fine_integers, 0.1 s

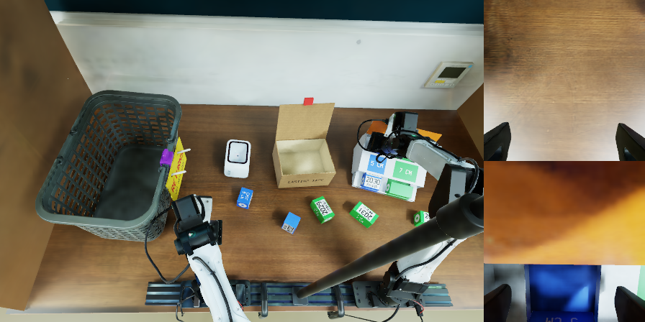R 484 -326 112, 57 -16 -81, -27 -96 1, 74. L 166 294 104, 42 1 -91, 2 -100 0, 75. Camera -119 211 940, 54 -3 -84, 0 -100 4
48381,-32624,11178,28765,-3875,9404,7387,16609,29437,10354,-30596,-342,-6738,7547

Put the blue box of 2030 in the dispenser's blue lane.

46987,-32205,15694,28666,-3800,9912,7396,16606,29424,10360,-30596,-328,-6768,7560
